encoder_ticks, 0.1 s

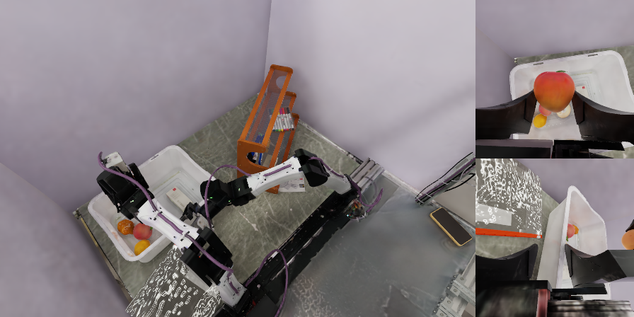R joints 60 136 112 -2 -23 -53, 303 290 142, 9 91 -40, 76 20 62, 60. L joints 10 106 98 -24 16 10, 524 367 249, 85 -12 -51, -13 -99 1, 70. Camera -76 389 1049, 43 -39 -81, -68 -74 0
2727,3593,3322,2026,1790,1444,60,2165,3253,3158,1773,2224,2158,70

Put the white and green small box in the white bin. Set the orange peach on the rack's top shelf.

2743,3500,3124,2207,1711,1210,59,2049,3190,3167,1734,2210,2119,60
